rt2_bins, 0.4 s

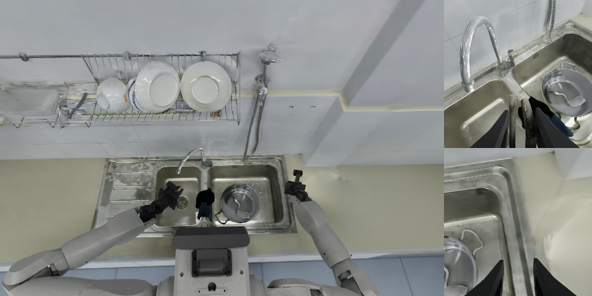R 544 -438 178, 63 -11 -77, -17 -99 0, 27. L 467 163 323, 70 -53 -48, -61 -79 -1, 25. Camera 44 -11 1518, 48 -3 -88, -2 -100 2

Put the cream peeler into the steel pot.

0 128 128 128 128 128 128 176 136 90 101 134 134 125 255
